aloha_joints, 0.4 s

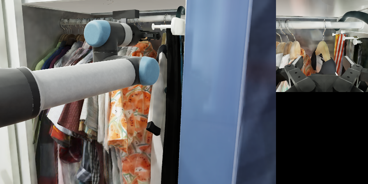R joints -196 -73 71 -176 -84 0, 781 -54 846, 98 -17 -3, -17 -98 0, 85. Camera -130 -414 838, 89 40 -21, 40 -91 0
[-3.417, -1.271, 1.232, -3.079, -1.469, -0.003, 1.00]

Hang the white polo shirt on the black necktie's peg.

[-3.402, -1.127, 1.047, -3.031, -1.481, -0.005, 1.00]
